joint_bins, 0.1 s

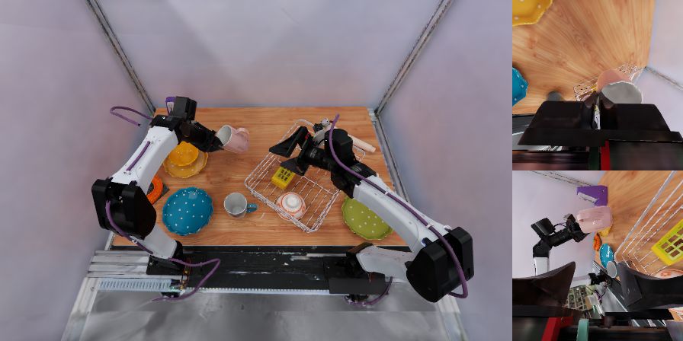R joints 27 71 53 -3 -25 65, 296 -46 252, 56 76 -34, 2 -42 -91, 90. L joints -10 94 85 -50 14 -67, 380 163 194, 44 -34 -83, 66 -51 55, 6. Camera -113 11 855, 51 3 -86, 2 -100 -2

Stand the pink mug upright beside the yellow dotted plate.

131 129 136 113 136 121 251 124 138 141 118 115 130 0
